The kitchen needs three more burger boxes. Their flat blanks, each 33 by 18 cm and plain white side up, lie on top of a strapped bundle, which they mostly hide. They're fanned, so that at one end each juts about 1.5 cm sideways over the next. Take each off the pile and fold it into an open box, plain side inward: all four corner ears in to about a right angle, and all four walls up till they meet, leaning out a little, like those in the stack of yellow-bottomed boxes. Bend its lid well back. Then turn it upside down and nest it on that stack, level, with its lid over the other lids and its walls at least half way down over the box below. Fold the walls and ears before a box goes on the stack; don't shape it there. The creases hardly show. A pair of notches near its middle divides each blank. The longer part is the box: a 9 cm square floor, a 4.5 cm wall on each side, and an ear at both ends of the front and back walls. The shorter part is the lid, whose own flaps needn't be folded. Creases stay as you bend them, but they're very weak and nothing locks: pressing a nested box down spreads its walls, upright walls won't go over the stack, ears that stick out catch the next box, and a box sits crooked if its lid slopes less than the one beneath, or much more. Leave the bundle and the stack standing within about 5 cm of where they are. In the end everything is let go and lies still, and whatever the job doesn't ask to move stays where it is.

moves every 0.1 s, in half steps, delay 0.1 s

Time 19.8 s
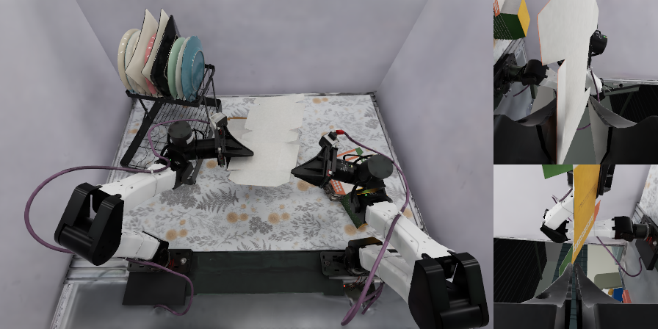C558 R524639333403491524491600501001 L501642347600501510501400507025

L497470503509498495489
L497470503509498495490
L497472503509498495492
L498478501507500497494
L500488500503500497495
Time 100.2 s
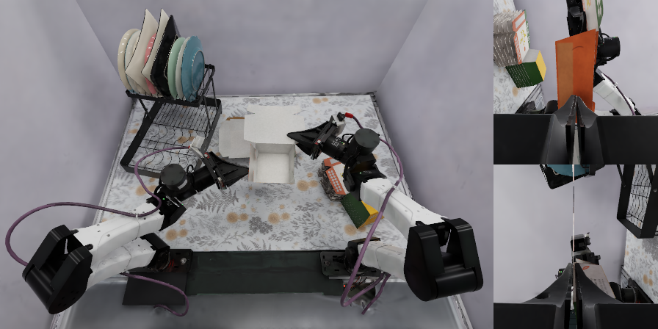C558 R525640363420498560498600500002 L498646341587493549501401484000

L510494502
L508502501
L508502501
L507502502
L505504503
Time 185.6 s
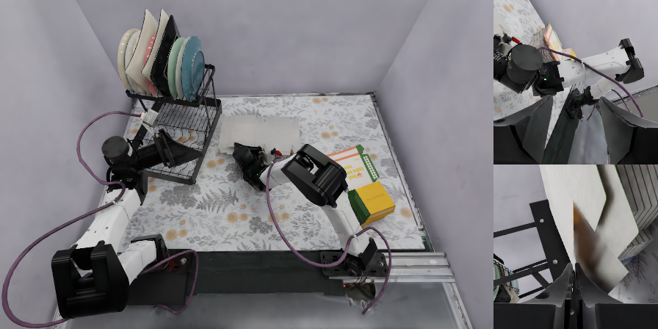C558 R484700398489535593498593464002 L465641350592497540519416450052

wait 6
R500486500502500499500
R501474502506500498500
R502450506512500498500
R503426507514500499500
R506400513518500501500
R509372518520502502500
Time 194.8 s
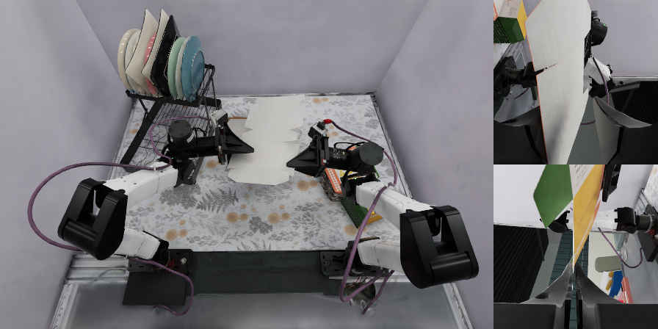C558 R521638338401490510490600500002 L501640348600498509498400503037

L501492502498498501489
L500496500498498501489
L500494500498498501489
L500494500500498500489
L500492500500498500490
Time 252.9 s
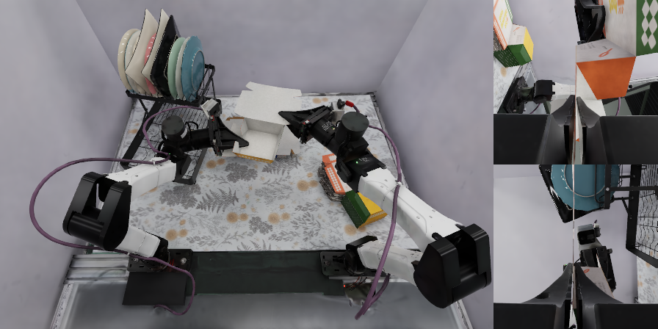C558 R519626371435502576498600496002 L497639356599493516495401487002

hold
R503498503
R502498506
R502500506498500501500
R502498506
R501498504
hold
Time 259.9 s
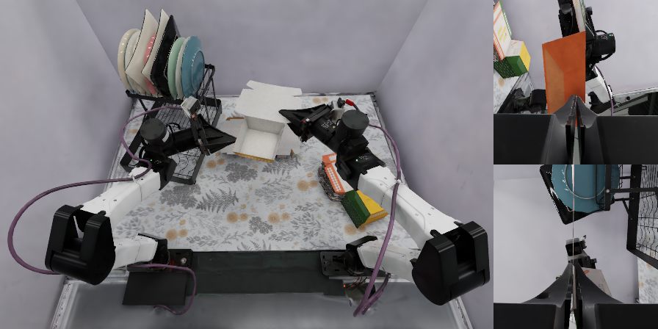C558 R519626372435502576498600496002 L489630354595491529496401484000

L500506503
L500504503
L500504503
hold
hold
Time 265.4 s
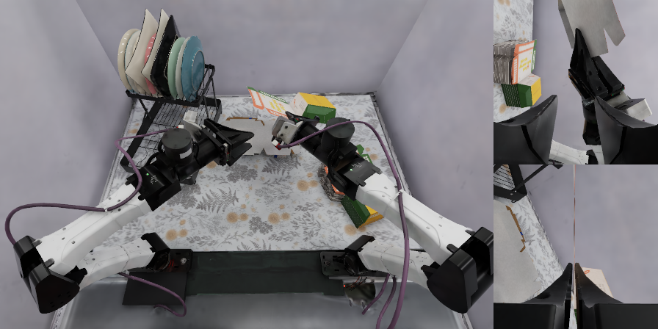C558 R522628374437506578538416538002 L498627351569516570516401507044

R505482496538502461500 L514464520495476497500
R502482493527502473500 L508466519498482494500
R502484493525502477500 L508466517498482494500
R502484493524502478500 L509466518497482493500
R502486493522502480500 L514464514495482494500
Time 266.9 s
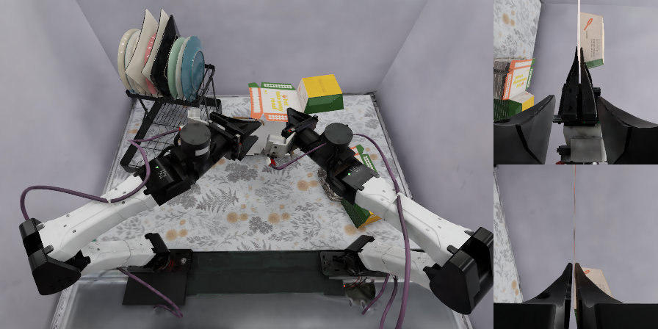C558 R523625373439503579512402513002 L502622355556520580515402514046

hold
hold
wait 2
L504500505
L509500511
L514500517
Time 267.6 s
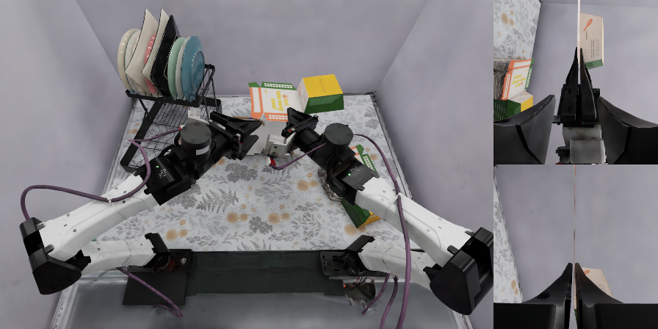C558 R523625373439503579512402513002 L502622355556520580515402515046

L520500522500500497500
L521496529
L524492532505498493500
L525488537505500493500
L525488537507500492500
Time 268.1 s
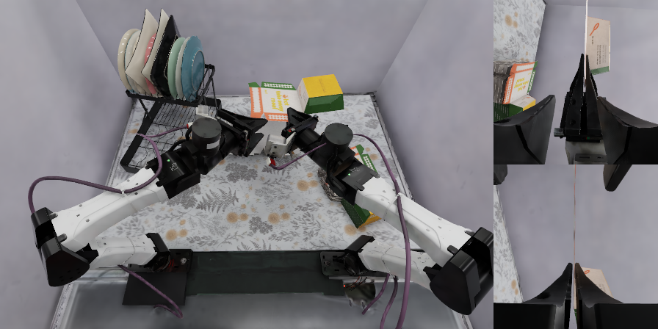C558 R523625373439503579512402513002 L506625359555523580516403517046

L524486540507500492500
L526488541507500492500
L527488540505500493495
L525488537505502493495
L518488529505502493500
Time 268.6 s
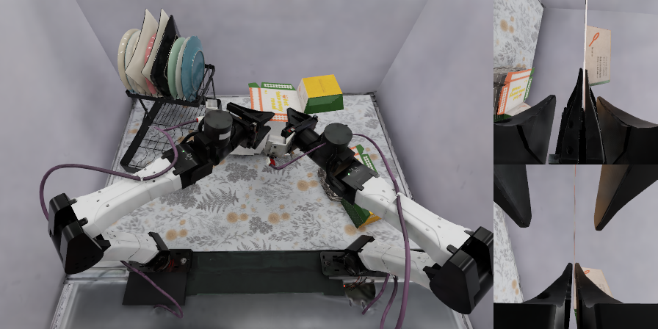C558 R522625373439504579512402514002 L512626366555523580516403517044

L515488524506502495490
L512486521506502495494
L514486520506502495493
L511486520506500495500
L509488518506500495494
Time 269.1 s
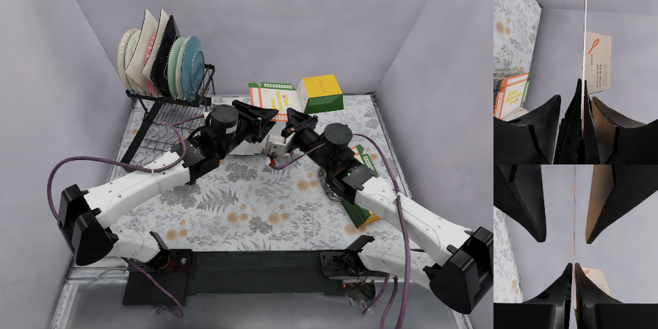C558 R522625373439504579512402514002 L514627371555522580515403517034

L509488518505500496495
L507488518505500496500
L503486513505500496500
L502488509505502496500
L499488506505502496500
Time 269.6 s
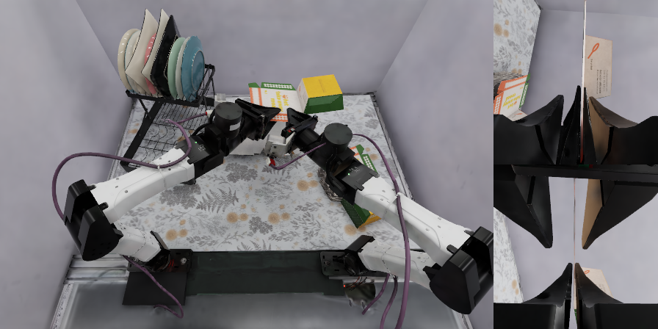C558 R522625373439504579512402514002 L516627373555522580515402517028

L501488504505502496500
L499488506505500496500
L501488504506500498500
L500490503
L500494503
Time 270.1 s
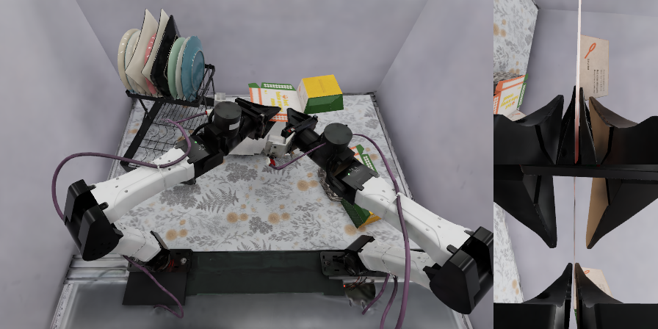C558 R522625373439504579512402514002 L516626373556520580513402516028

hold
hold
hold
L500504500
L500506500
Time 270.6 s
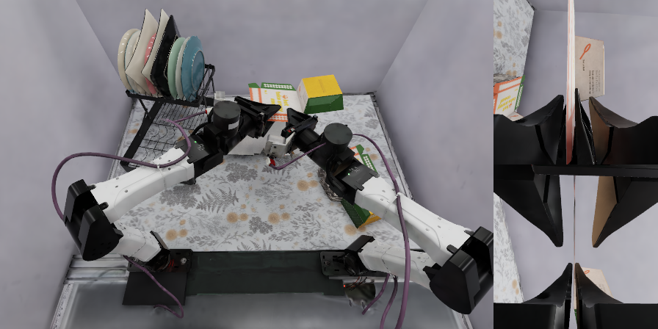C558 R522625373439504579512402514002 L516625374556519581513402514028

L500506500
L500504500
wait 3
L499504498499500498494
L499506498499500498494
L499506498499500498489
L499506498500500500489
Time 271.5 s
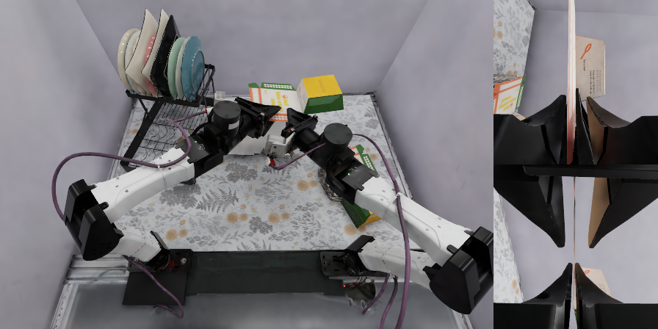C558 R522625373439504579512402514002 L516625374556519581513402514022

L499508498498500501489
L499508498498500501492
L499508498498500501494
L499508498498500501495
L499508498
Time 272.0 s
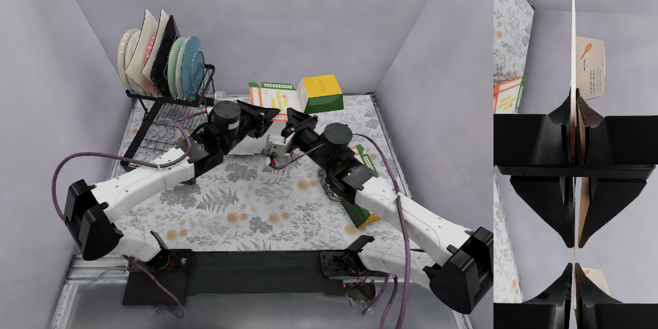C558 R523625373439504579512402513002 L516625374556519581513402514003

L499508498
L499508498
L499508498
L499506498
L499506498
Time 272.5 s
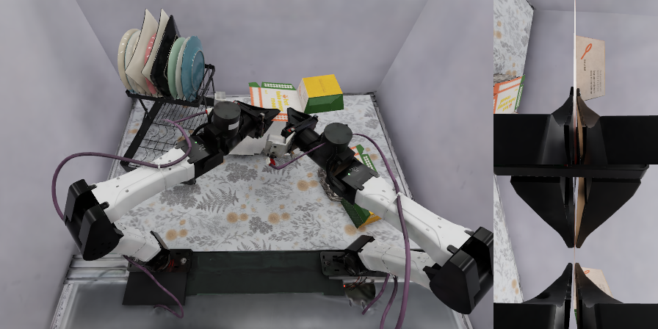C558 R523625373439504579512402514002 L516625374556518581512402514002

L499506498
L499506498
L499506498
L499506498
L499506498
L499504498
L499504498
L499504498
L499504498
L499504498
L499504498
R500498500501500502525 L499504498
R500498500501500502524
R500498500501500502520
L501486502
L501484502
L501486502
L501486502
R508500491500500500506 L501486502
R515500483500500500506 L501486502
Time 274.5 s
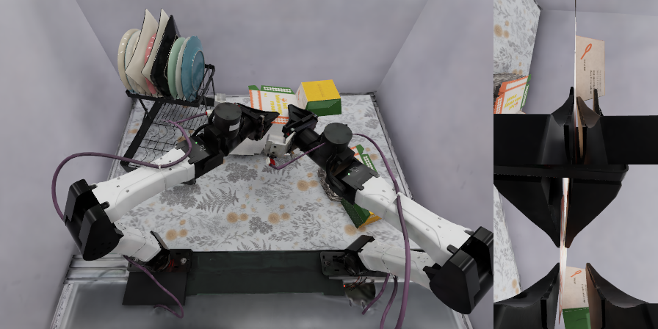C558 R523625373439504579512402514026 L516628373556521580515402516002

R525502470500500500515 L501486502
R534506457499500498512 L501486502
R544510446497500500510 L501488502
R549518443495500497500 L500488503
R552510443492502496500 L498490504
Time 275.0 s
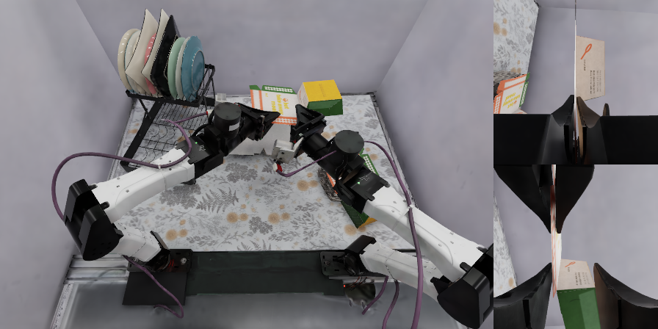C558 R527622367439499579514402510042 L517627373557521580514402515002

R550500444487504497500 L498492504
R546478458484510500500 L495494504
R542456469481516502500 L495498504
R538442480481518505500 L497500503
R541442487478524508500 L508504501500506500500
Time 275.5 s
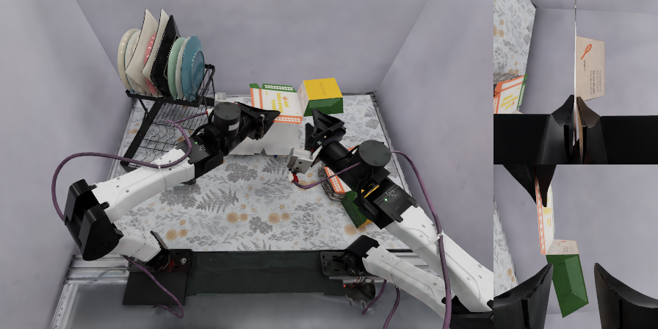C558 R534614358441498581517402509043 L516626373556519580513402514002

R549454494472526507500 L520510499500512500500
R548470499469528507500 L526512500502516499500
R566484511469530510500 L544522500503526500500
R580508523465534511500 L561530499503534500500
R577526525468530508500 L561526499504534499500
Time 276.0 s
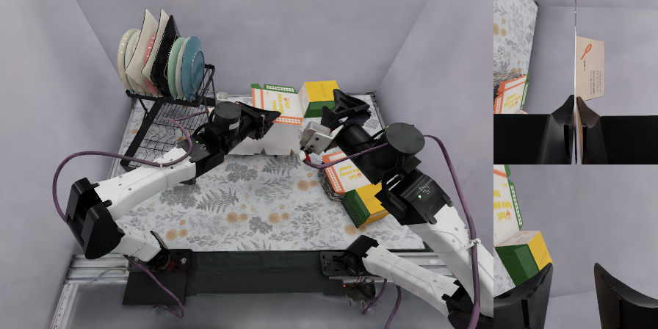C558 R542598356451497587527405512043 L518629374559520578516402514002

R584528527468532511500 L566522496506538498500
R583530526470530514500 L567512494509542495500
R584528527471528515500 L567504494509542492500
R584526527474528519495 L570510495511544494500
R581526527472524520495 L572516491509546495500
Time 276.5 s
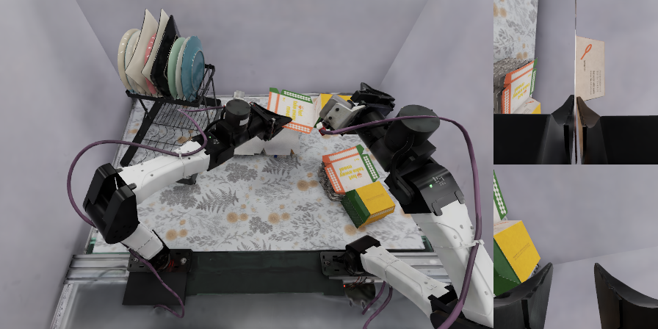C558 R559599362473505596537409516043 L527636375572522566521403510002

R574524525475522520500 L569514490509546495500
R576522524475522520500 L570516487509546495500
R573524523475522523500 L570518485509548495500
R568524520476520522500 L564516484509544495500
R565518517479520522500 L572526478509550495500
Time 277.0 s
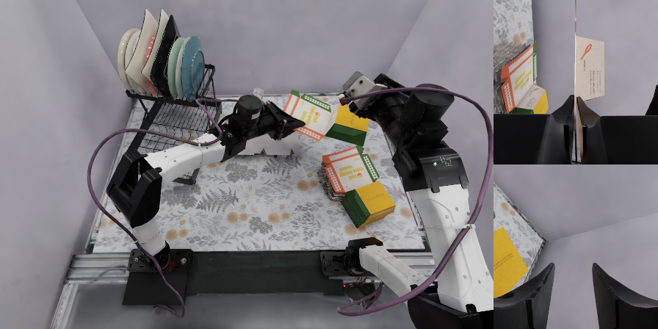C558 R575602370490515598549415518039 L539642375584522549523403504002

R562518517478518520500 L577534474510554497500
R540518509480518555500 L582542465510558497500
R521516501484520588500 L584550455509562498500
R501518489487514583500 L563538454506550498500
R493514485488516603500 L561538448506550498500
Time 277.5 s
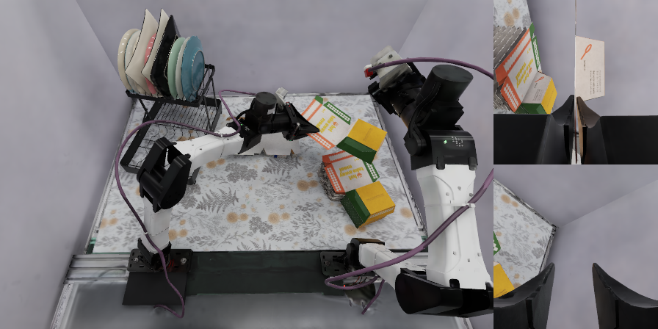C558 R585603375500520598570430515039 L552650375594521526524403494002

R491514486489520620500 L565542440506552498500
R494514489490518606500 L557534443504546499500
R491518489488518613500 L560554441503550503500
R488518489488516610500 L556564439498548507500
R488512489490514598500 L551554448499544506500
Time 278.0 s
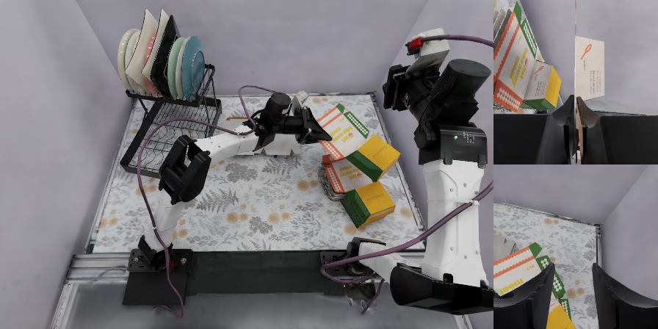C558 R586603374499521598598480506039 L562654370598519506520403484002

R488510489490510570500 L545558448498542507500
R486508489491504543500 L537556447496540508500
R491506489492500525500 L532548451497536505500
R494506489494500515500 L526546453495532507500
R497506490493500511500 L519544456493528508500
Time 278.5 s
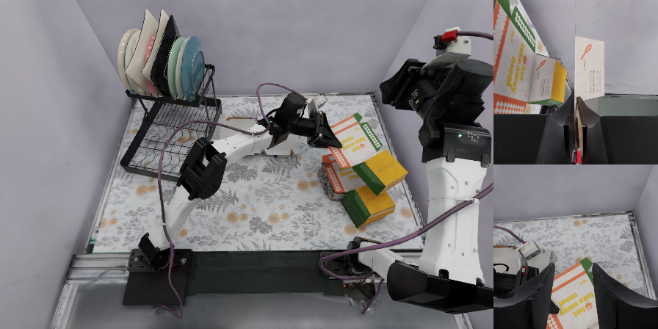C558 R584604374497522598599513500039 L570660366597520489517404477002

R500506490493500508500 L516540459492524506500
R500506490494500505500 L514536463494522505500
R502504493 L514538463494522505500
R499506496 L515538465494522505500
R499504498 L517538463492522506500
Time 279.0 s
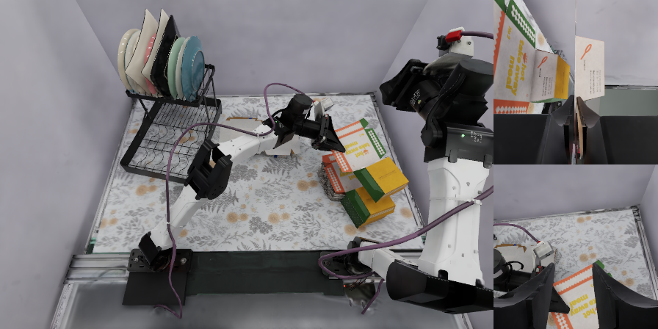C558 R584605373496524597599517500039 L573662364596521482516405475002

L511538463492522506500
L508534465492518506500
L502532468491516508500
L500528469491514505500
L502524470493512503500
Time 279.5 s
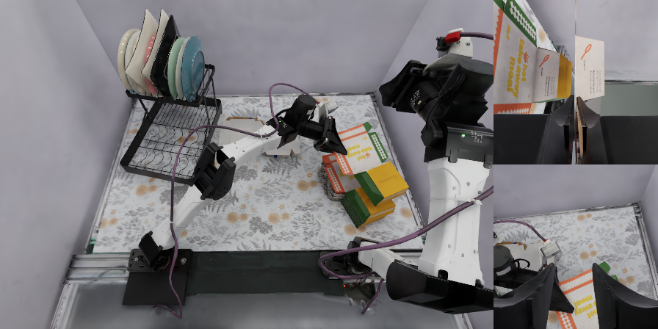C558 R584605372496525597598517500039 L575664363595522478516405474002

L500524472493512503500
L503524475493510503500
L501524482493508503500
L500522490494504505500
L497512500
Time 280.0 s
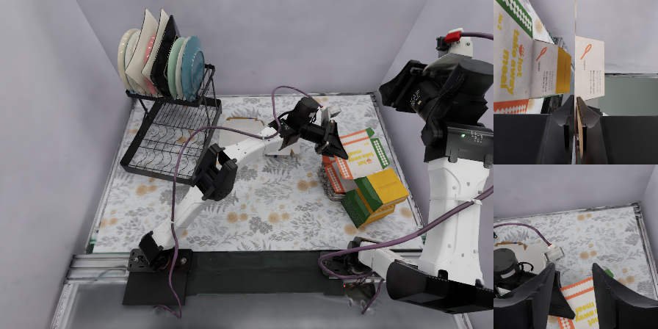C558 R584605372496525597598517500039 L576666359593522472515404475002

L497502503
L498496504
L498496504
L498496504
L498496504
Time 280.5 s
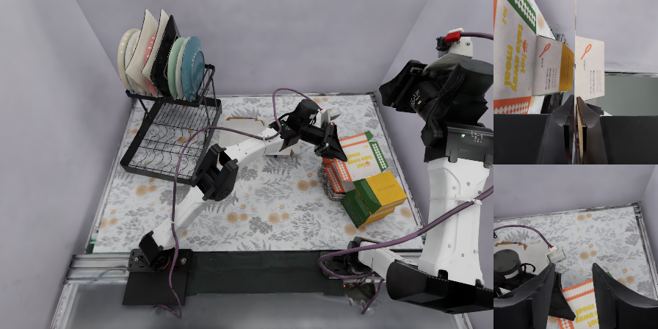C558 R584605373496525597598517500039 L575668359593523471517404477002

L500496503
L501496502
L501496502
L501496502
L501496502
L501504502500500497500
L503514500499500496500
L504528502498498494500
L506538501495500494500
L506536501497500493500
L507528502500500490500
L504532499501500492500
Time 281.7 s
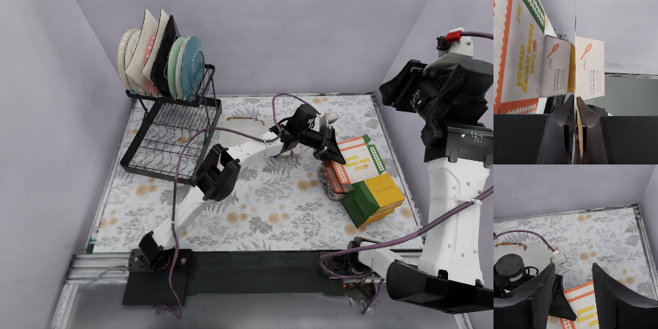C558 R584605373496524597599517500039 L576672359593522472516404479002

L503536500
L503530500
L503528500
L502528499
L500530500
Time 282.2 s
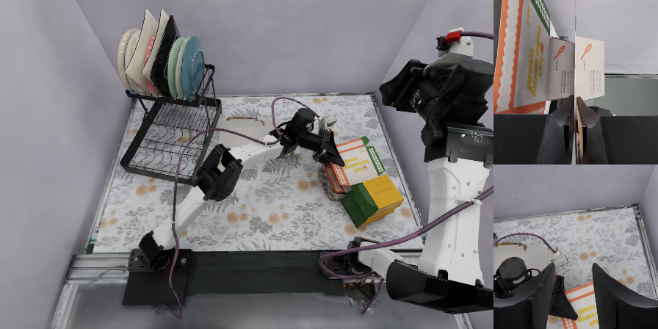C558 R584605373496524597599517500039 L576676359594520472514403479002

L500532500
L500534500
L502530499
L502524499
L502520499
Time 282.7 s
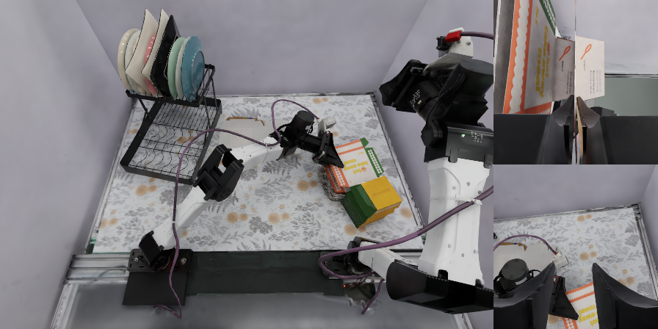C558 R584605373496524597599517500039 L576678359594520472514403478002

L500516500
L500514500
L500514497
L500514497
L500512497
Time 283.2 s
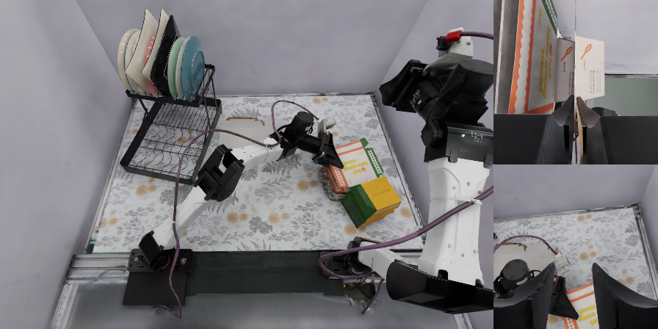C558 R584605373496524597599517500039 L576679359594519472514403478002

L500506500
hold
L499496498
L500494500
L500496500
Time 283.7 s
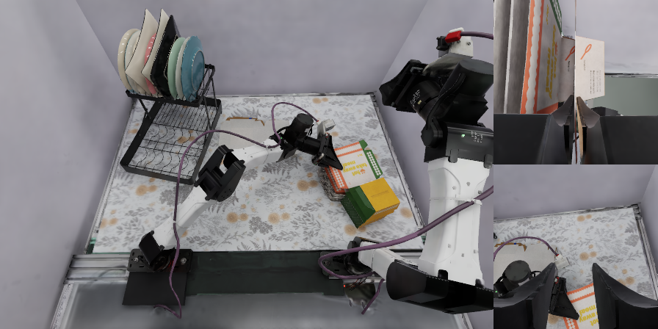C558 R584605373496524597599517500039 L576681359594519472514403479002

L500494500
L500494500
L500494500
L500496500
L500496500
L500496500500500500508
L500494500500500500509
L500496500500500500508
L500496500
L500496500
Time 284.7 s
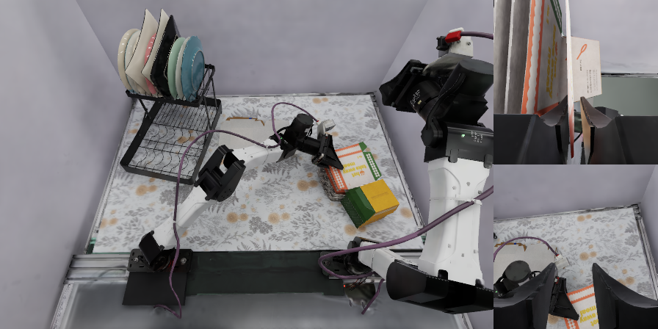C558 R584605373496524597599517500039 L576681359594519472514403479010

L500496500
L500496500
L494494502
L488494504
L481494505
L473494504
L465486511
L457480517
